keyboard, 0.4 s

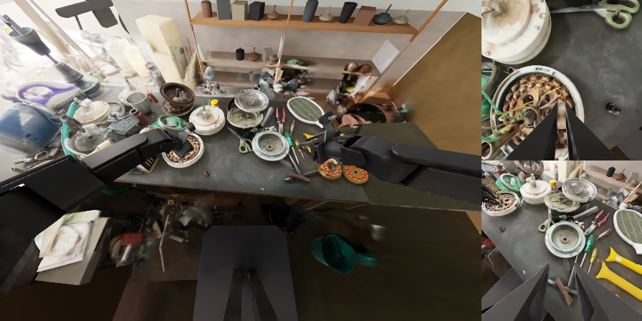R 227 385 291, -44 65 62, 81 0 58, 40. L -231 512 364, 27 87 42, 71 12 -69, 10. Base. Camera 600, 0 86 50, 100 0 0

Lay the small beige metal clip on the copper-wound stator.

L> a12 w4 i1 q6 x6
